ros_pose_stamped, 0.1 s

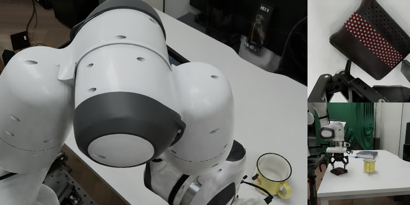R 344 -218 16, 0 -1 -100, -98 18 0, 80. Camera -60 -417 938, 48 49 -72, 71 -70 0
pose: {position: {x: 0.3443, y: -0.2180, z: 0.0160}, orientation: {x: 0.642, y: -0.767, z: 0.005, w: 0.005}}
gripper: {position: 0.0801}

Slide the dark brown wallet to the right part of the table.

pose: {position: {x: 0.3491, y: -0.2205, z: 0.0074}, orientation: {x: 0.645, y: -0.764, z: 0.002, w: 0.002}}
gripper: {position: 0.0804}
